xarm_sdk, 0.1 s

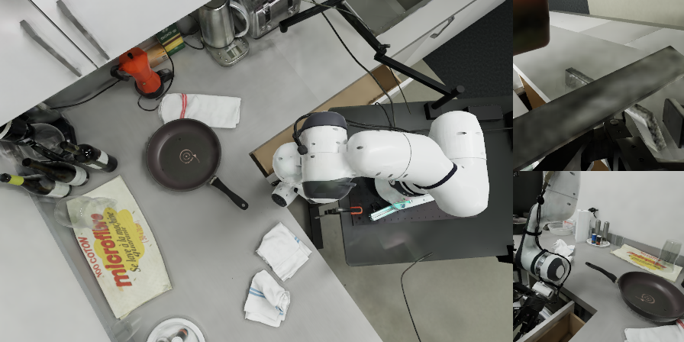R 203 -172 158, -61 -58 -54, 57 15 -80, 38. Camera 500 114 1448, -1 -19 -98, -100 7 0
arm.set_servo_cartesian([203.4, -171.9, 158.1, -124.1, 13.8, 124.5])
arm.set_gripper_position(368)

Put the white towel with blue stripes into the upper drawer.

arm.set_servo_cartesian([238.3, -153.6, 187.3, -124.5, 14.1, 124.0])
arm.set_gripper_position(363)
